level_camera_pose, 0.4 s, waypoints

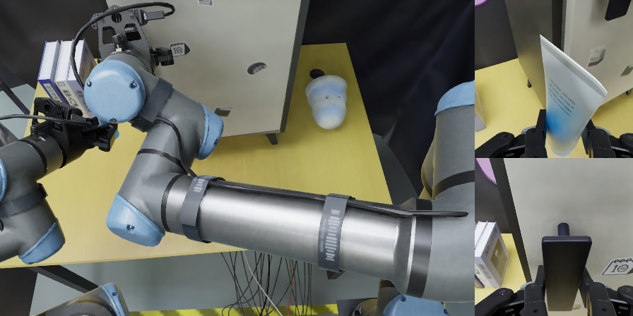R -200 553 550, -12 58 81, 99 -1 16, 33. L -298 681 468, 31 57 76, 93 0 -38, 33. Camera 1088, -1 87 48, 100 1 0
R450638387488558581599499516033 L426670367531557576593500462033

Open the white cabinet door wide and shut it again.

R469638353451557566580500560000 L426670367531557576593500462000
